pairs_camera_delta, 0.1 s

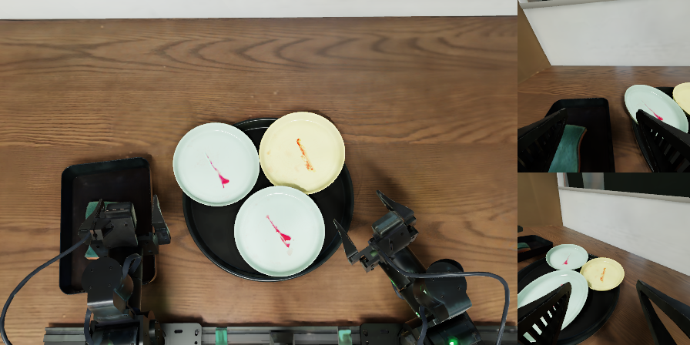R 175 67 746, -50 -76 42, 83 -56 -2, 87. L -234 57 773, -10 -84 54, 99 -8 7, 92. Camera 894, -1 -34 -94

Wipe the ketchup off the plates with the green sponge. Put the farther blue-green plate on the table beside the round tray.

R: position x=-50 y=+2 z=+0 rotation rx=-3.3 ry=+8.3 rz=-7.2 grip=-18 | L: position x=-22 y=+11 z=+3 rotation rx=-8.1 ry=+1.6 rz=-3.7
